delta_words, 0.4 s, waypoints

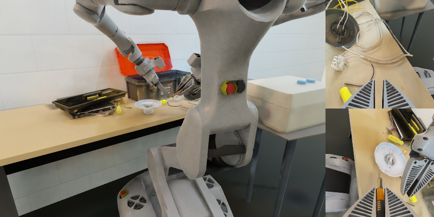R 85 280 1029, -63 75 20, -29 -47 84, 14. L 27 327 1130, 59 79 19, 21 8 -97, 16. Camera 406, 0 34 94, 100 0 0

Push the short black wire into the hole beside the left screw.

R right 1 down 1 tipaway 0 close 14 L right 16 down 10 away 13 tipnear 1 ccw 4 tipright 2 open 1
